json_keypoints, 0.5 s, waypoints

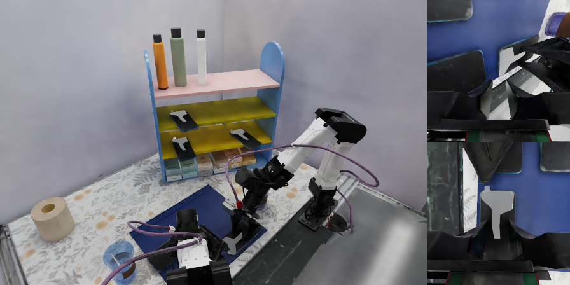R 138 10 31, -1 74 -68, 100 0 -1, 38. L 124 100 40, 16 -66 -73, 2 -74 67, 26. Camera -201 457 750, 60 -59 -54, -70 -71 0
{"right": {"points": [139.2, -77.8, 112.4, 109.0, 10.3, 31.3, 167.5, 10.5, 30.9]}, "left": {"points": [104.6, 180.0, 127.4, 124.0, 83.6, 55.0, 123.3, 117.3, 24.3]}}

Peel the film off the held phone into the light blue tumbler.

{"right": {"points": [130.7, -85.9, 94.4, 100.2, -3.1, 8.0, 158.9, -4.5, 5.9]}, "left": {"points": [104.1, 165.2, 116.6, 122.9, 71.5, 41.2, 122.7, 101.4, 14.6]}}
